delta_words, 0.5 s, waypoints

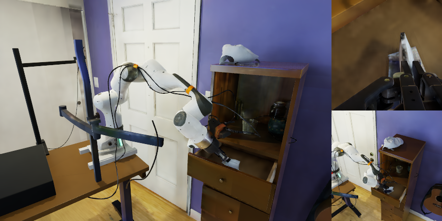R 295 509 804, 70 69 21, 25 5 -97, 9. Camera 77, 0 31 95, 100 0 0

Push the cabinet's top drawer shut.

R left 1 down 10 away 4 tipnear 1 ccw 1 open 27
